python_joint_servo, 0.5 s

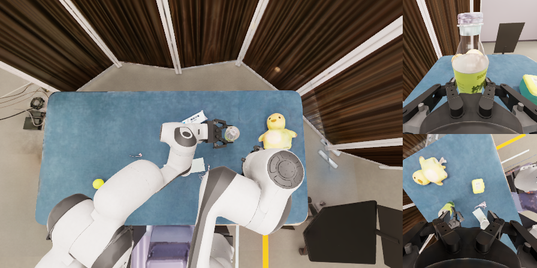R joints -44 -28 32 -133 14 107 48, 417 -304 358, -3 -1 -100, -92 38 2, 85. L joints -26 41 -9 -98 -102 136 95, 559 -281 135, 9 -92 -38, -100 -8 -3, 55. Camera 435 -140 1048, 13 0 -99, 7 -100 1
right.servo_j([-0.776, -0.496, 0.567, -2.321, 0.244, 1.860, 0.835])
right.gripper.move(0.085)
left.servo_j([-0.460, 0.720, -0.163, -1.717, -1.780, 2.382, 1.665])
left.gripper.move(0.055)

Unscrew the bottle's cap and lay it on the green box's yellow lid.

right.servo_j([-0.775, -0.429, 0.657, -2.353, 0.278, 1.990, 1.000])
left.servo_j([-0.442, 0.547, -0.210, -2.056, -1.998, 2.368, 1.929])
left.gripper.move(0.015)
